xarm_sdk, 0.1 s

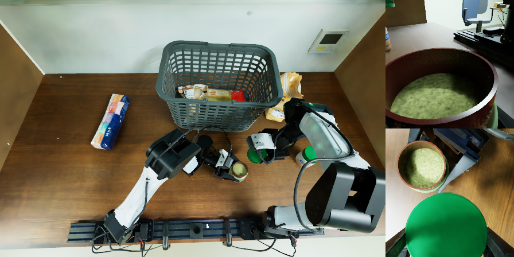R 243 -237 129, -6 38 -92, 98 19 1, 66. L 196 -178 38, -48 -88 -5, -88 48 2, 63. Camera -18 27 802, 48 -2 -88, -2 -100 2
right.set_servo_cartesian([243.4, -237.2, 128.9, 179.2, -22.7, 101.1])
right.set_gripper_position(470)
left.set_servo_cartesian([195.5, -177.5, 37.7, 156.7, -87.0, -95.1])
left.set_gripper_position(448)

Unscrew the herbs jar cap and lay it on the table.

right.set_servo_cartesian([244.0, -247.6, 128.1, 180.5, -24.1, 98.7])
right.set_gripper_position(354)
left.set_servo_cartesian([195.6, -177.6, 37.7, 157.0, -87.1, -95.4])
left.set_gripper_position(319)
